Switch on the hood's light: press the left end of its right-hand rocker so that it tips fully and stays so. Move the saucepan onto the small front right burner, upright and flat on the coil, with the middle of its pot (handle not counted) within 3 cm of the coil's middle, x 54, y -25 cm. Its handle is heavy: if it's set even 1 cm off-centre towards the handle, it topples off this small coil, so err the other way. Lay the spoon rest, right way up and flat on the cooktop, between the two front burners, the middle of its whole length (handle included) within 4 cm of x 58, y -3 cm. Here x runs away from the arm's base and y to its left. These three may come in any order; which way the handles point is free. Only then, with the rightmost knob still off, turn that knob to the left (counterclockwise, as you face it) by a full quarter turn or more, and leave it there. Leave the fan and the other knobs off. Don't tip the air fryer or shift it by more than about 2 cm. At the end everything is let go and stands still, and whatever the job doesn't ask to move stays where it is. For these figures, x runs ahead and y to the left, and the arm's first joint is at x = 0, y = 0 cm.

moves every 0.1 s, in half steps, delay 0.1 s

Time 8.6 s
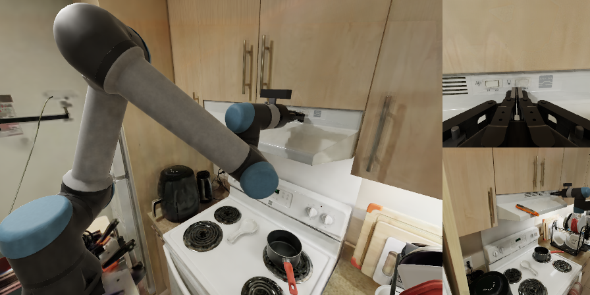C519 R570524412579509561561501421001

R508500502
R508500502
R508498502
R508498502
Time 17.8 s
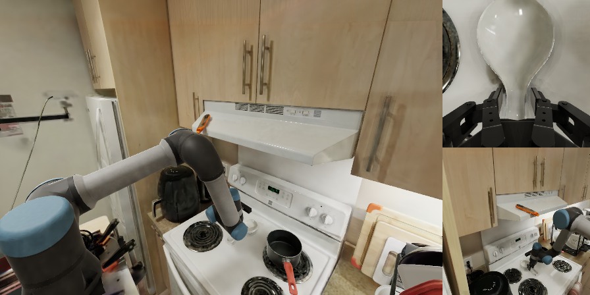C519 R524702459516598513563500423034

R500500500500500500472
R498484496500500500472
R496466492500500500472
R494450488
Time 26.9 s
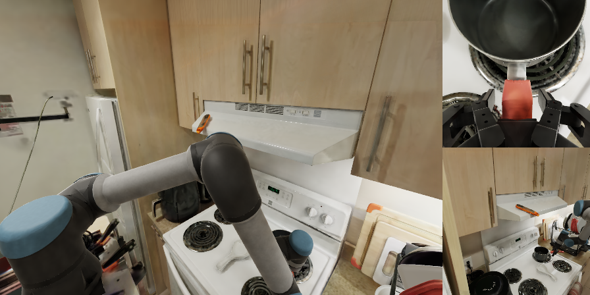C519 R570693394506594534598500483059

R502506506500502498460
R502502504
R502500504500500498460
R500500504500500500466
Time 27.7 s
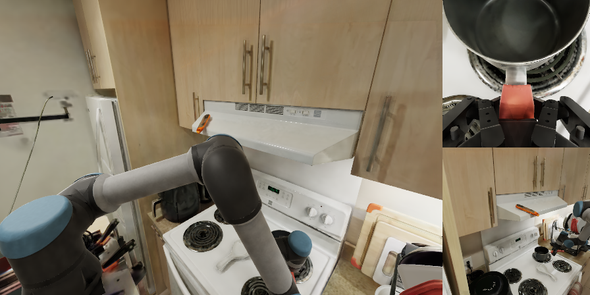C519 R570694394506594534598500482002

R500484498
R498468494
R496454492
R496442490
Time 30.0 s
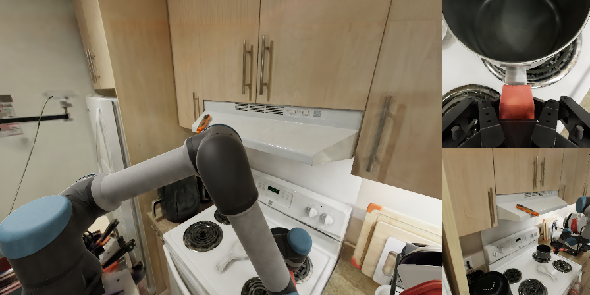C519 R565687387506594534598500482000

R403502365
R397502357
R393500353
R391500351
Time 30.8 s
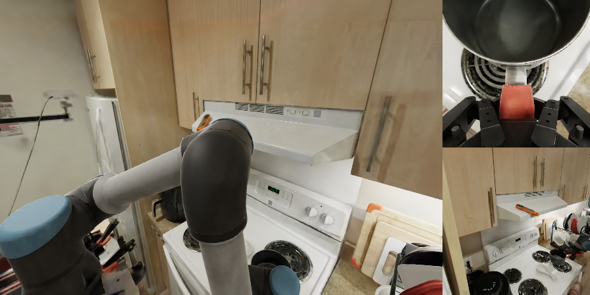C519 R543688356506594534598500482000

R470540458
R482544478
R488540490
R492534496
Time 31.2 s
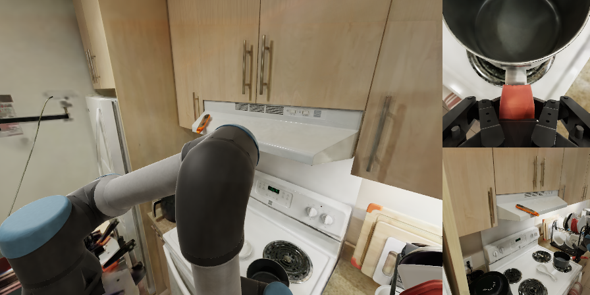C519 R538691349507594534598500482000

R496524498500500500540
R496516500500500500540
R498512500500500500540
R498508500500500500540
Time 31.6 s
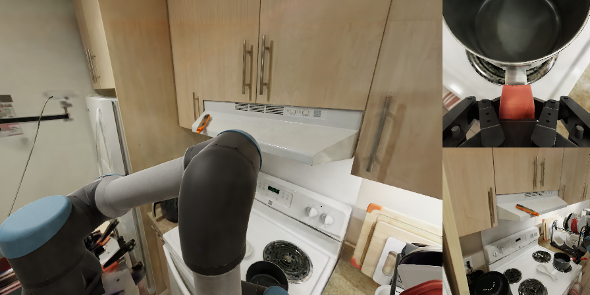C519 R538694349507594534598500482006

R498508500500500500540
R498506500500500500540
R498506500500500502527
R498504500500500502526
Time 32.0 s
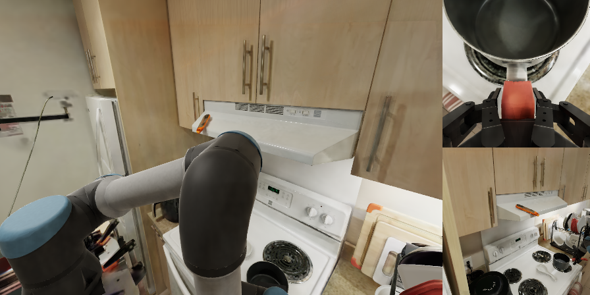C519 R538694349507594534598500482044

R498502500500500502518
R498500500500500500506
hold
hold
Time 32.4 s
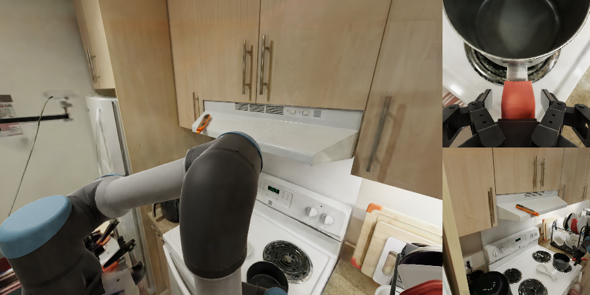C519 R538695349506594534598500482066

hold
R498486500
R498470500
R500430500
R502390500
R516360512506504498500
R530342524510510496500
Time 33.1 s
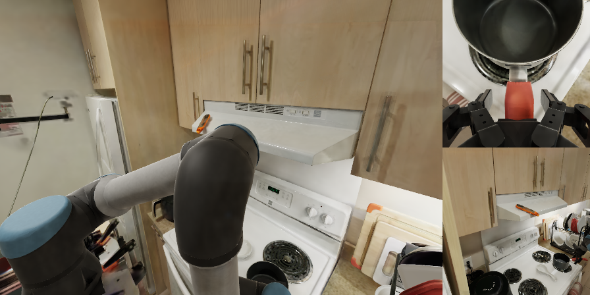C519 R537688349506594534598500482066

R561350555524520490493
R587362581536528486493
R613380605548536482488
R631394621556542479488
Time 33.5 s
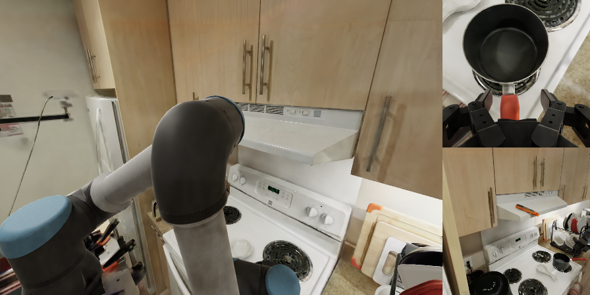C519 R545670355513589543596499473061

R647408631558544477490
R653418637558544475492
R657432641556540475493
R657444645554538473494
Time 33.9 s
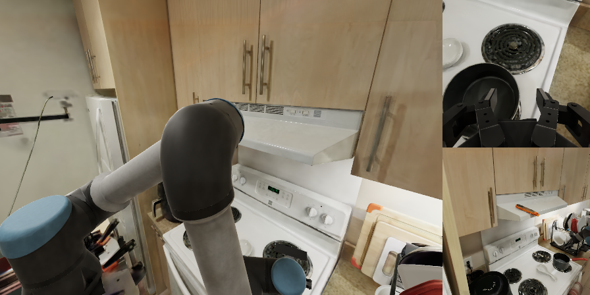C519 R560660369529577557590498457053

R659456648550534470495
R659466650546532470500
R657474649544530468500
R657478651542528468500
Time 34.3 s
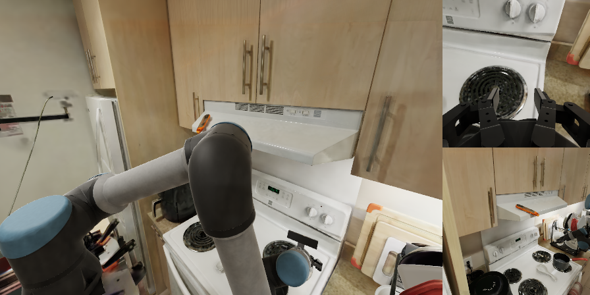C519 R580655385547560565582498443048

R653480647542528468500
R651482645540528468500
R633484629536524472500
R617486615532522474500
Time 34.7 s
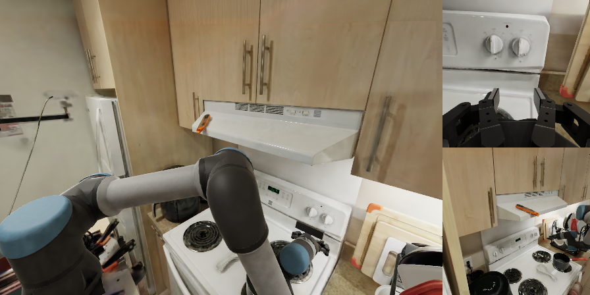C519 R599653403562542567574498433048

R587488589526516480500
R565490569520512486500
R540492544512508490500
R524494528508504494500
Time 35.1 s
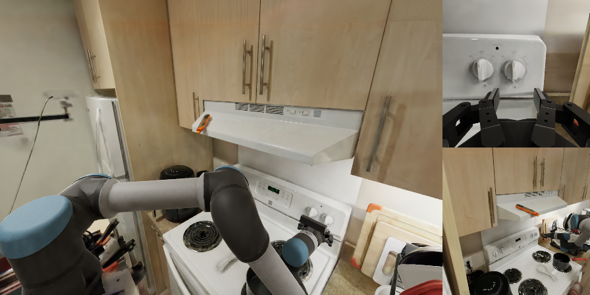C519 R612652415571527565568500427048

R512496516
R506498510
R502500506
R500500504
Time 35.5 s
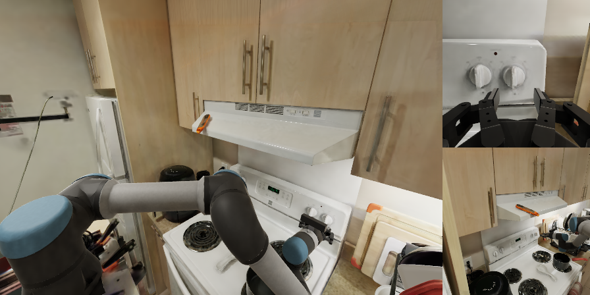C519 R614651416572525565567500426048

R500500504
hold
hold
hold
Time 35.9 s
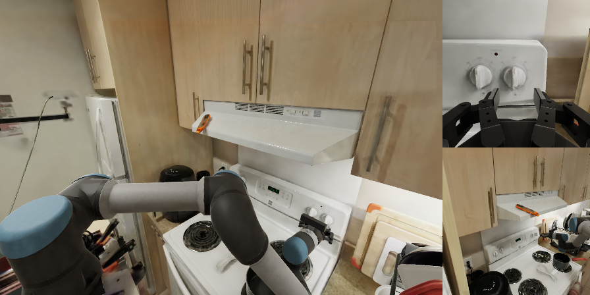C519 R614651417572525565567500426048

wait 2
R504500504
R508502508
R518506520
R528512530
R540516542
R550520552
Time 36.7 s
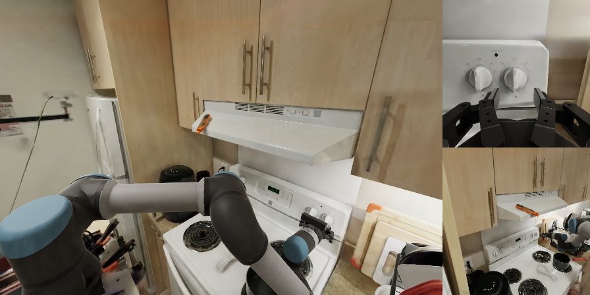C519 R615652419572525565567500426048

R548518550
R544516544
R536512534
R528510526
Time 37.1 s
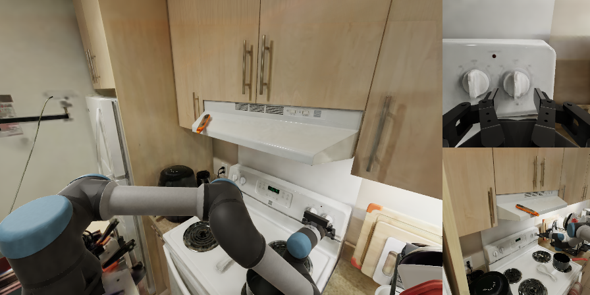C519 R621654424572525565567500426048

R520508518
R514506514
R510506508
R506504504
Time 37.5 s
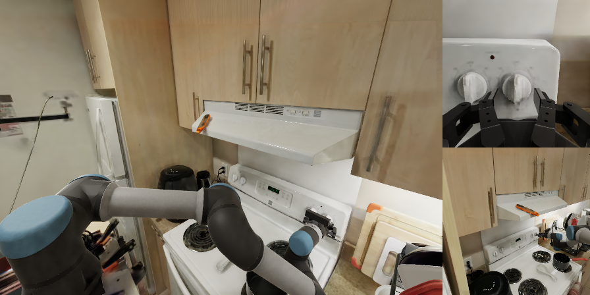C519 R624655427572525565567500426048

R504502502
hold
hold
R500502500500500502471
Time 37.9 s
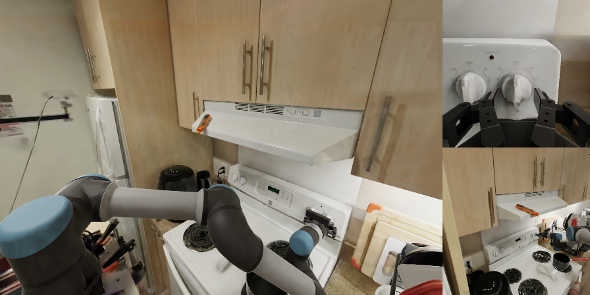C519 R624655428572525565567500426048

R500502500500500502471
R500502500500500502471
hold
R500500500492498494482
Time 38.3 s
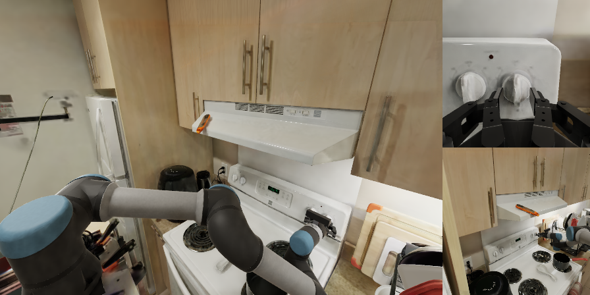C519 R624655428571525565567500426030

R500498500486496488500
R500498500466488470500
R500496500450482456500
R502494500429474433500
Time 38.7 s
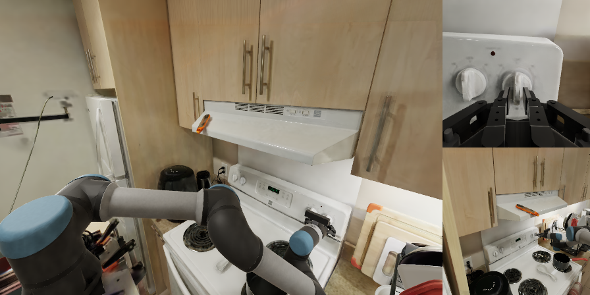C519 R624656428571526565569490428019

R502492500411468419500
R502492500399464407500
R502492500391460399500
R502492500387460397500
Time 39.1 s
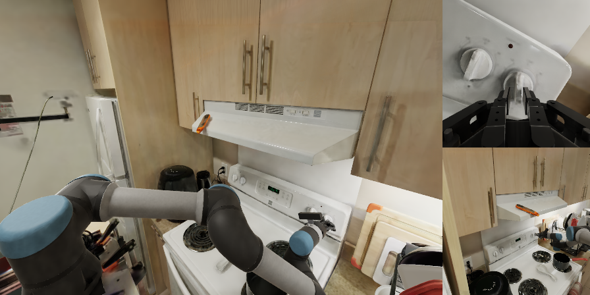C519 R624656427571526565566443451019

R502492502385458395500
R500492502385458395500
R500492504385458395500
R500494504387458397500
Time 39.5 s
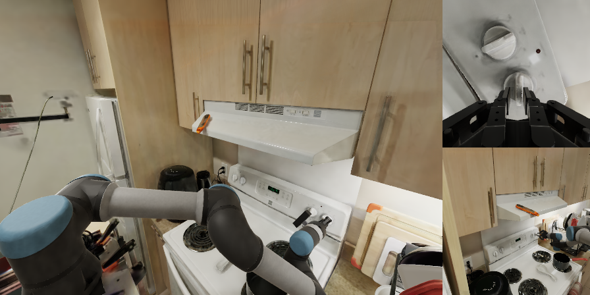C519 R625656427572526565541409491019

R498494504389458399500
R498494504401464409500
R498496504413468419500
R498496504435474439500
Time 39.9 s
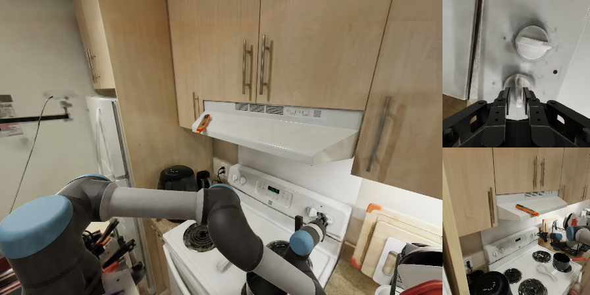C519 R624656427572526565499407538019

R500496502450480454500
R500496502468488470500
R500496502482492482500
R500496500490496490500
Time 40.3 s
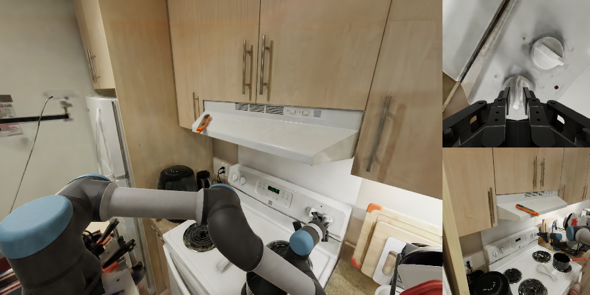C519 R624656427571526565477421557019

R500496500496498494500
hold
hold
R500498500500500498523
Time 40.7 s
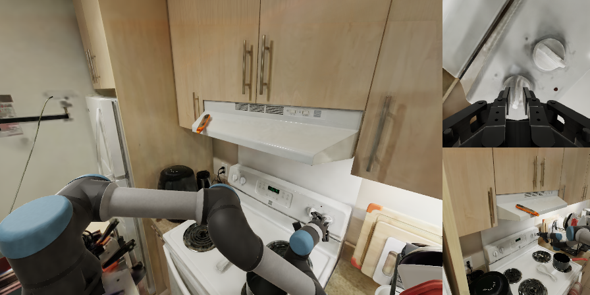C519 R624655428571526565474423559019

R500498500500500500523
R500500500500500500523
R500500500500500500523
R498500498500500500513
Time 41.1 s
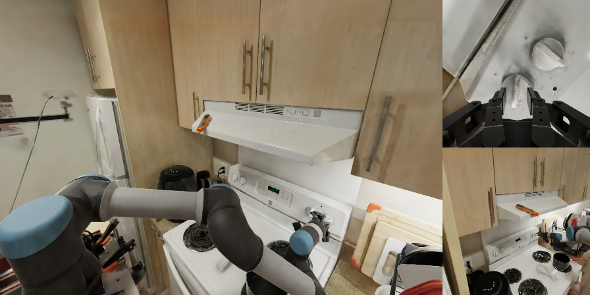C519 R624655428572525565473424559035

R496500496
R488496488
R482494482
R472480472
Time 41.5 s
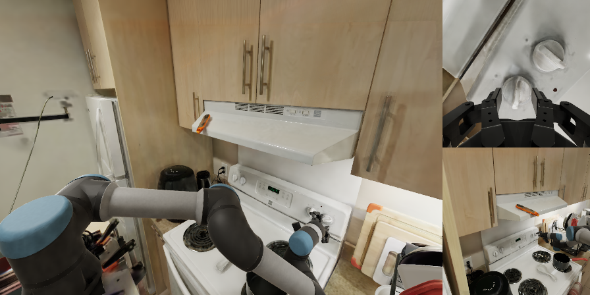C519 R623656427571525565473424559042

R464468464
R458458456
R454450454
R456450456
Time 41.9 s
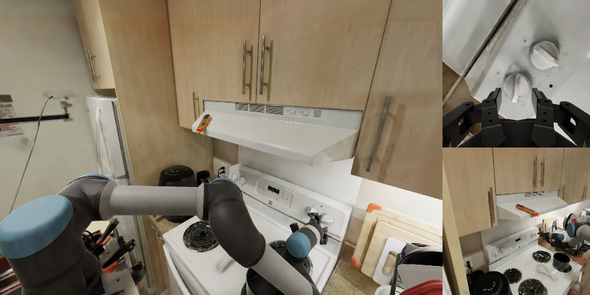C519 R618653423571525565473424559042

R460452460
R470460468
R478468476
R488476484
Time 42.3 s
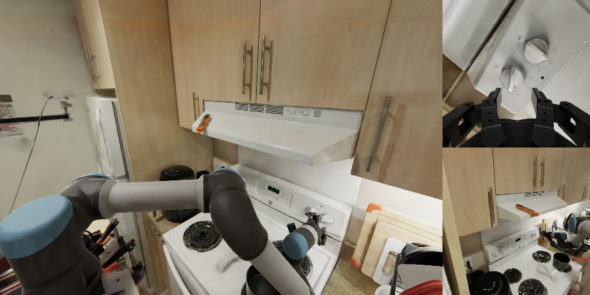C519 R614649419571525565473424559042

R494482488
R498486492
R502488494
R502490496
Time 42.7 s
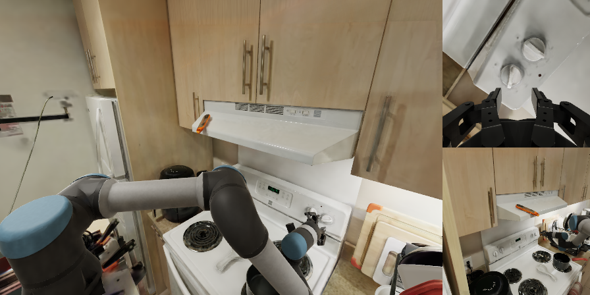C519 R613648418571525565473424559042

R504490498
R504492498
R502494498
R502496498
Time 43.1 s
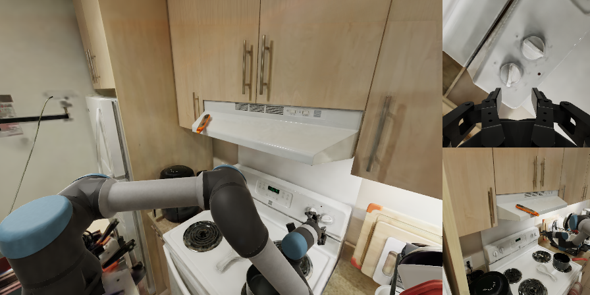C519 R613647417571525565473424559042

hold
hold
hold
hold
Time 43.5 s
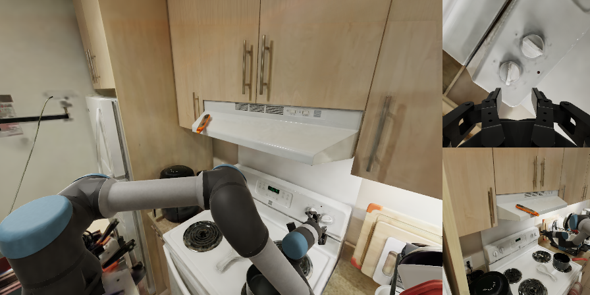C519 R613646417572525565473424559042

hold
hold
hold
hold
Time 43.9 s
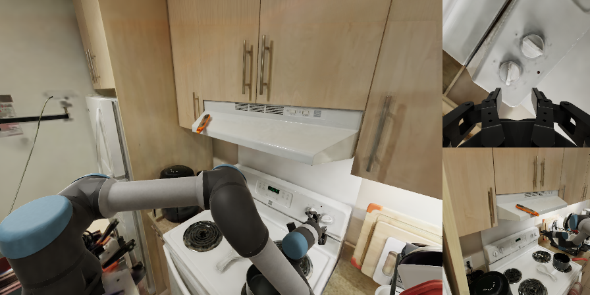C519 R613646417572525565473424559042

hold
hold
hold
hold
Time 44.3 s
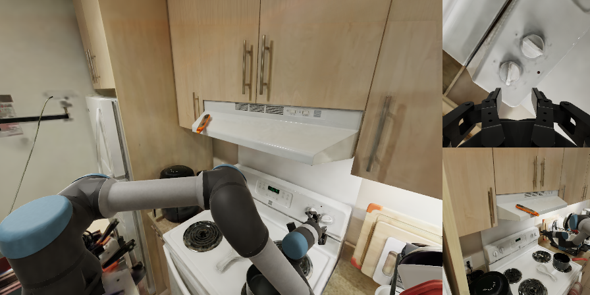C519 R613646417572525565473424559042

hold
hold
hold
hold
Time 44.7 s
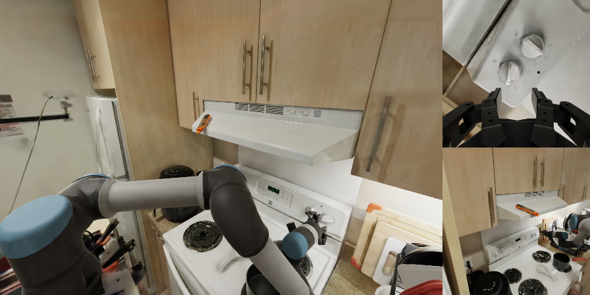C519 R613646417572525565473424559042

done
